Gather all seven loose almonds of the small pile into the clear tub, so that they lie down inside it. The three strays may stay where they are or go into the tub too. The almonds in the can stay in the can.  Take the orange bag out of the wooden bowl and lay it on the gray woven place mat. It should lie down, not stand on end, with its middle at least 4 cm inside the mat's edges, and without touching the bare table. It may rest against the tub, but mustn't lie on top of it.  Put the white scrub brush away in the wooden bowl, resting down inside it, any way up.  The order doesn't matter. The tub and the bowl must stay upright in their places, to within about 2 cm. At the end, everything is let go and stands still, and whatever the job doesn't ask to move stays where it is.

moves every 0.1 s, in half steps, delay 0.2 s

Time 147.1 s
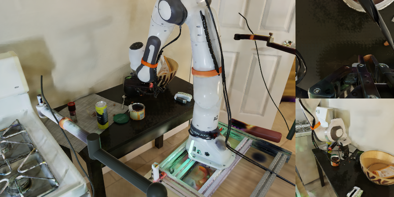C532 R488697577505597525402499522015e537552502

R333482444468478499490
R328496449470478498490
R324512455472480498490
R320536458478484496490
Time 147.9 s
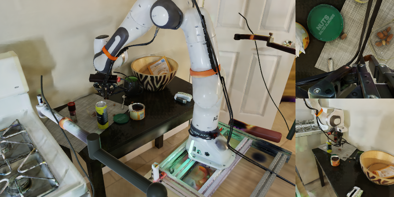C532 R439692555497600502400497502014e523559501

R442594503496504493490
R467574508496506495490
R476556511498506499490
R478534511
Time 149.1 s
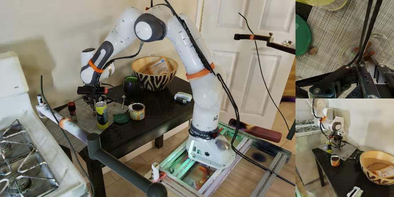C532 R429708554500600500400500502014e510571505

R496504501
hold
R501496498
R503494497
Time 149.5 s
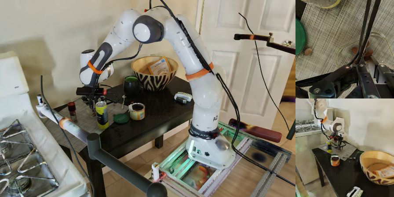C532 R428710554500600500400500503014e509573506

R504496499
R504496499
R504496499
R504496499
R504496499
R504496499
R504496499
R504496499
R504496499
R506498498
R506498498
R506500498
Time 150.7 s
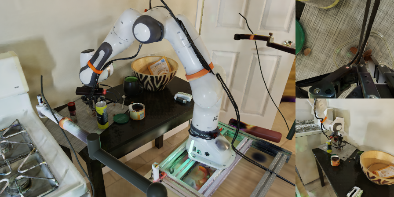C532 R427709554499600500400499503014e509573506

R508500498
R506500498501500498514
R506500498501500498508
R504500499501500498508
hold
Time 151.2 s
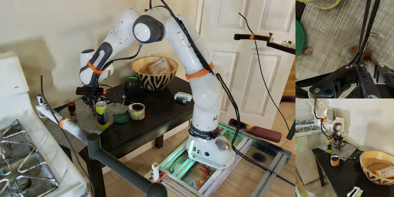C532 R428709554500600500400500503023e509572506

hold
hold
hold
hold
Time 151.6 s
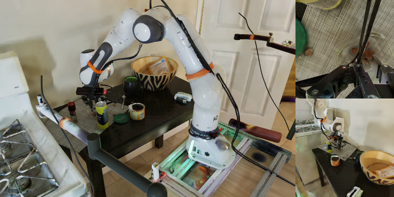C532 R428709554500600500400500503022e509572506

hold
hold
R499482502
R499464502
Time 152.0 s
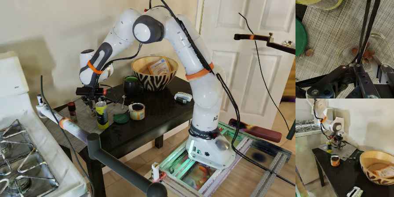C532 R428709554501600500400501503022e509572505

R510424512
R521388523
R550368550
R580360572
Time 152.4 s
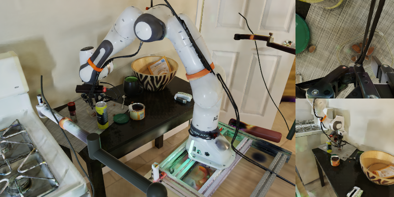C532 R429702556501600500400501503022e513568504

R607376593499494502540
R626396608499490504540
R635420616501486504540
R638436617503484503540
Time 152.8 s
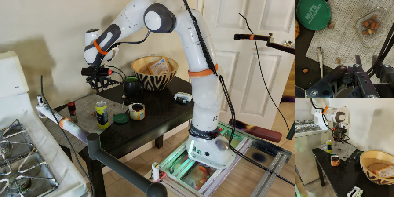C532 R441682569501600501400501504034e523560504

R636450618503482503540
R632458619503482503535
R630466622506480505527
R630470626506480505517
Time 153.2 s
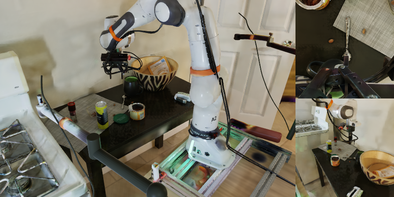C532 R462672588500600503400500499071e534555506

R630478628506478505508
R627484631506478505500
R624490634506480507500
R617494640506482507500
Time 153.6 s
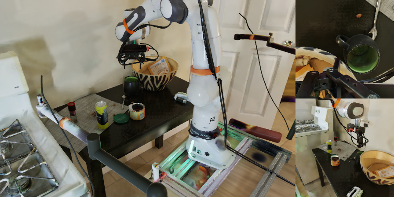C532 R485668607500600506400501492088e540553509

R611502648507484508500
R608514658507484508500
R607528660506488507500
R605540663504490505500
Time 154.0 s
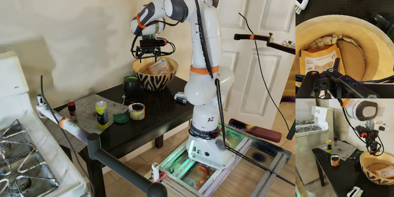C532 R507666624498600508401499486088e544555515

R588550647503492503500
R571556631501492504500
R541556602501492504500
R520554580501494504500
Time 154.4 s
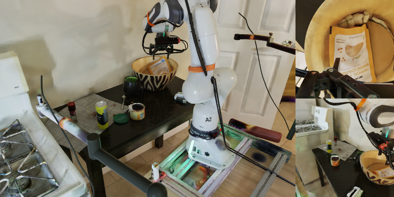C532 R525670642498600509401500484088e544560525

R499544559502494506500
R488536543502494506500
R482526537502494508500
R483518532502494508500
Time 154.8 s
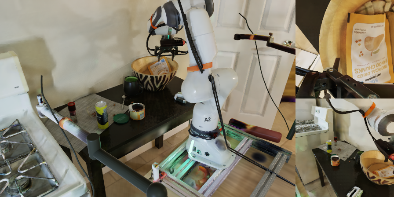C532 R530676648499600509401501484088e543566532

R484512532502496508500
R486510529502496508500
R486510529502496508500
R485512527502496508500
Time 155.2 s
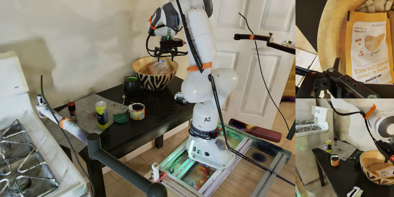C532 R530677649499600509401501483088e543567533

R489512524502496506500
R493510519
R495506512
R497500505
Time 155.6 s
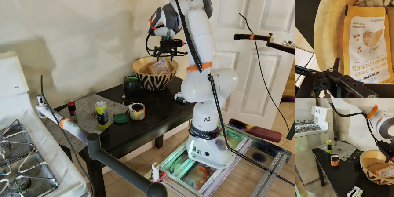C532 R528678652496600509402498482088e543568535

hold
R499496498
R501496496
R501498496
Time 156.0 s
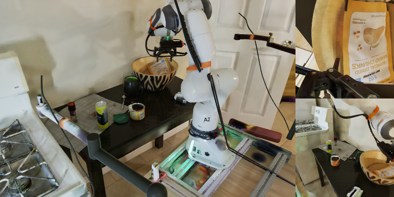C532 R528679653496599510402498481088e543570536

R501498496
R501498496
R501498496
R501498496
R501498496
R501498496
R501498496
R501498496
R501498496
R503498495
R503500495
R501500496
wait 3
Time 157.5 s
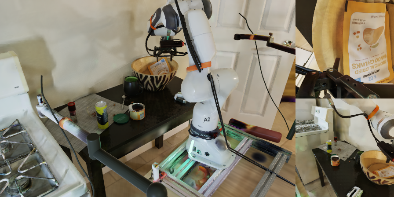C532 R528678652495599509402497481088e543569535

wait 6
R504516501
R504532501
R504546501
R502554501
R497556505
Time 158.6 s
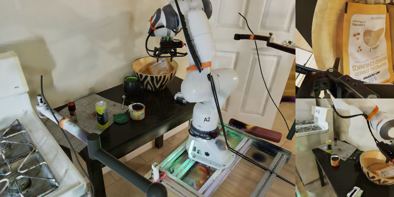C532 R528680652496599509402498482088e543569536

R494554508
R493548511
R493540511
R495528510
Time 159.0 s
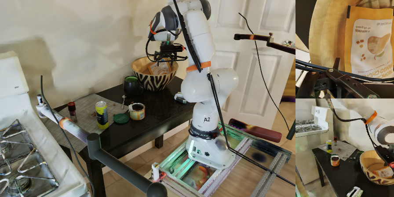C532 R529687651497600509402499482088e542571537

R495520510
R488516510500496508500
R481516508502494512500
R478514502501490518500
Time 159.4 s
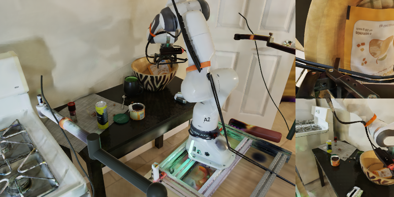C532 R529689651497600509402499482088e542572538

R478514496501486523500
R478510490500484529500
R478504484502482533500
R475490478503480537500
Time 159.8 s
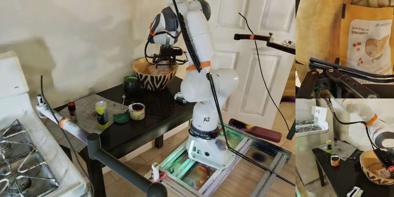C532 R525691650488599509403491477088e544572538

R474478475503478539500
R473468473502476541489
R472460471503476543489
R479454471501474544463
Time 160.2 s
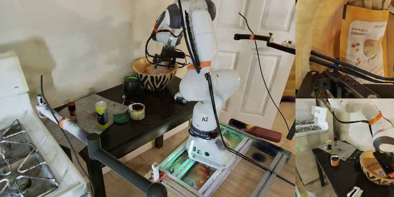C532 R523690648471595509409475468086e550570538

R484450474500474542472
R494460481499480532460
R501474489499486523460
R498486494498492515460
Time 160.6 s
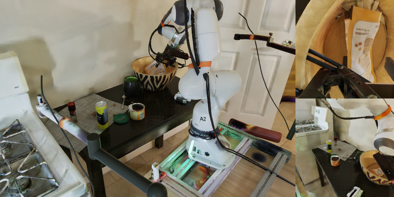C532 R522684645454588506419460458056e555568538

R493492496499494511460
R486494496498496509464
R484494496498496509474
R484494496498496509483
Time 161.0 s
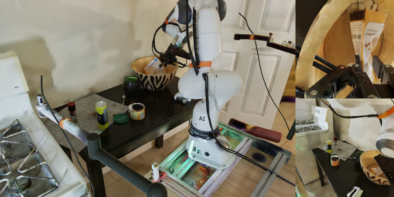C532 R524683645451587505421458456018e558567537

R485492498498498509487
R485492500498498507487
R489494503499500504487
R491494505
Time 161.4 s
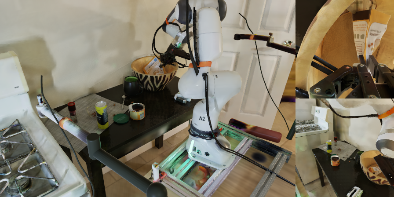C532 R523683644449586504422456456013e558567537

R493494506
R495496506
R498496507
R500498506
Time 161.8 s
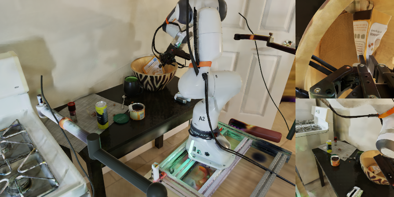C532 R522683643448585503423455456013e559567537

R502498506
R502500506
R503502503
R503502503
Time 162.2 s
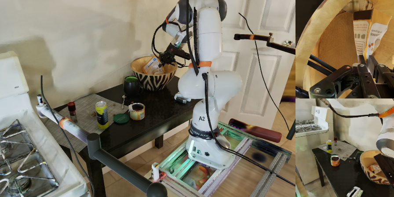C532 R521682644448585503423455455013e559567537

R503502503
R503504503
R503504503
R503504503
R502504501
R502504501
R502504501
R502504501
R502504501
R502504501
R502504501
R502504501
R502504501
R502504501
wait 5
R496484499
R494466500
R490444501
R487420500
R484398494
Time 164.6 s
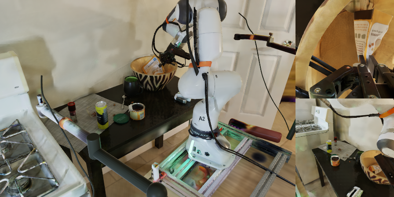C532 R521681645448585504422455456012e558567537

R479384487
R485366477498496499490
R491356471495494497490
R489340451494494495490
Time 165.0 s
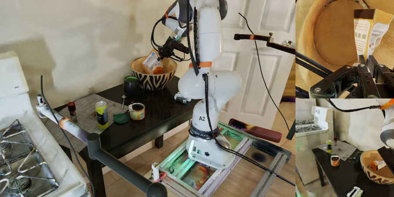C532 R518668648447584506423454456012e558564534

R483330436494496495490
R458344402500492494490
R439362372504486493490
R419400341513474488490
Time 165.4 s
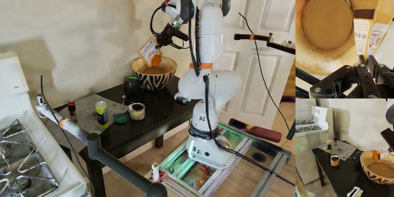C532 R513645645446584506423454456012e558558525

R409434316518464484490
R405464303529452479490
R407482302539444476490
R415498306549436475490
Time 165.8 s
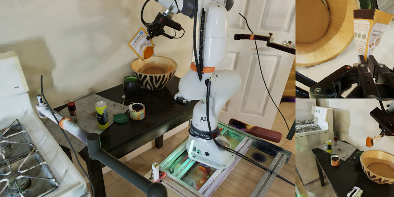C532 R497630627448585505429460442012e557550509

R421506315553430474490
R433512324555428473490
R440516334555428473490
R443518344557426475490
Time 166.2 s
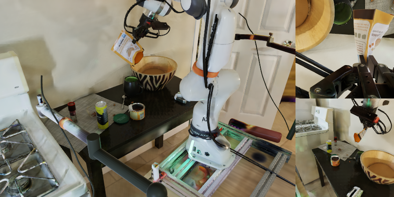C532 R478629603454588509450482416012e558545492

R444520350557426475490
R446522353557426475490
R445524358557426475490
R441526359559426474490
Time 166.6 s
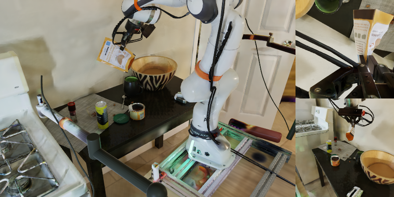C532 R463631582458589516482509402012e560544481

R439528360560426476490
R434530357560426476490
R429532354558428476490
R425536355556432477490
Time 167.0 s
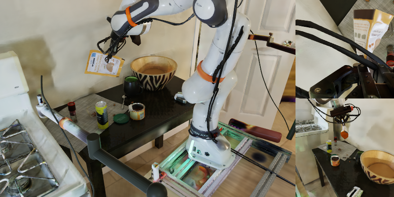C532 R448634561459588525518535408012e561545474

R421540355552436478490
R418546358542448481490
R413552363537458485490
R413562376526474488490
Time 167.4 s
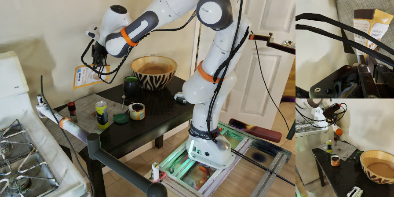C532 R432638537457585532550551430012e558545471

R407564384515486493490
R415568406507492496490
R431570431503496497490
R454552466
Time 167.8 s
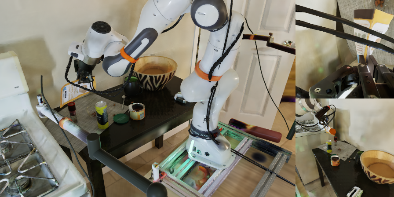C532 R418647515456582536558556442012e550546474

R467546487
R478544496e467522621
R489542497e474520595
R497538497
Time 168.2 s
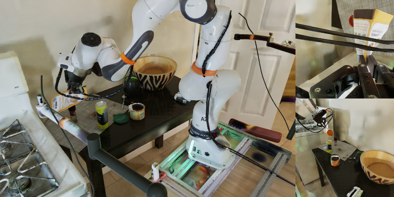C532 R412654510456583535558556441012e543548488

R502526499505498496490
R506514505507498496490
R509508503509498495490
R512504505511498497490
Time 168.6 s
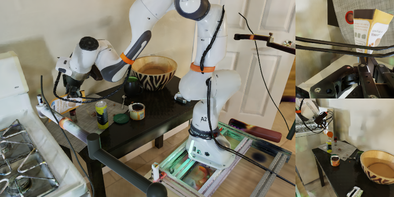C532 R410658508456584532558554439011e540550498

R512504505513498496490
R514504506513498496490
R514504504511498495490
R511504503507498496490
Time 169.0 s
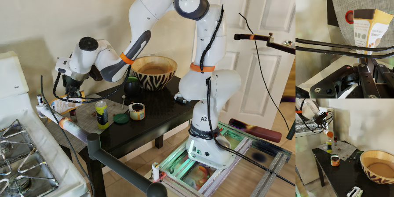C532 R410658509456583534558555440011e540550499

R509502502
R507502502
R507502502
R505502503
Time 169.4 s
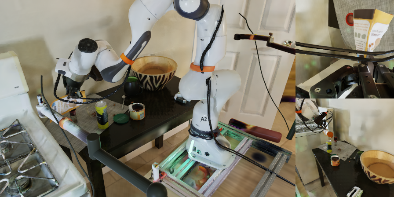C532 R410658509457583536559555442011e540550499

R505500503
R503498503
hold
hold
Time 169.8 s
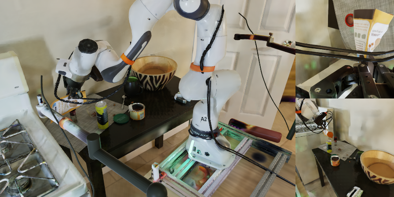C532 R411659509457583536560556442011e540550498

hold
hold
hold
hold
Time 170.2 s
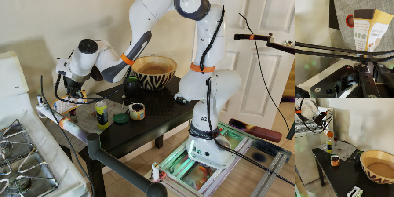C532 R411658509458583537560556443011e540550498

hold
R499502496
R499502496
R499502496
R501522498497500505490
R505542503496500507490
R508570506494500514490
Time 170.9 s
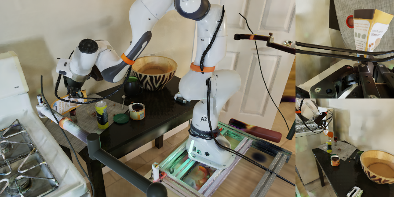C532 R411659509457583536560556443011e540550499

R510592505492500521490
R507602502491500519490
R505606496490502516490
R498596492490502509490
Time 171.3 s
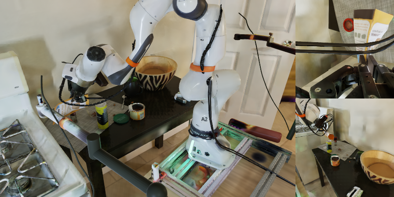C532 R414668512451579536556560443011e538552503

R491586490492500507490
R485570492495500506490
R482558495
R476544497500502506490
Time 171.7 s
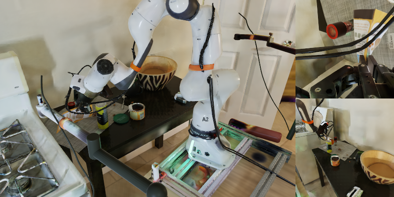C532 R417681512449580533555559441011e534556511

R474534497502504506490
R473522500502504506490e471522515
R475514499502502506490
R474504504504502505537
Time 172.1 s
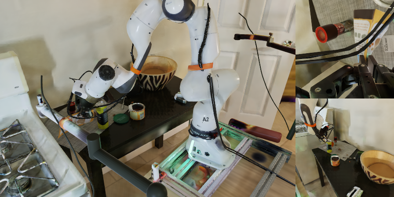C532 R417686512450580532555558440011e532559515

R475498507504502507537
R478516504504502507540
R484536503505502509540
R491554497504502507540
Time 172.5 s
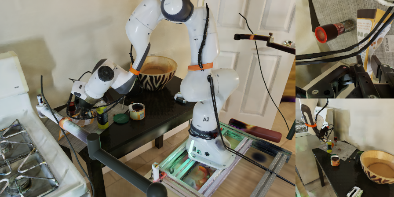C532 R416686512449580532554559440030e531560515

R495570489504502507540
R504572480502502506539
R511570474502502506530
R516564470502502506521
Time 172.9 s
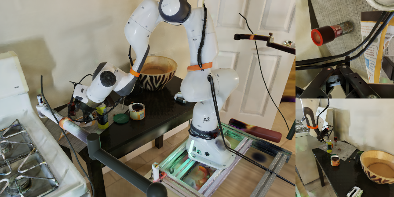C532 R417693512448578534553561441067e528563517

R517560472504502505512
R513554475504502505500
R510550478502502506500
R505542482502502506500
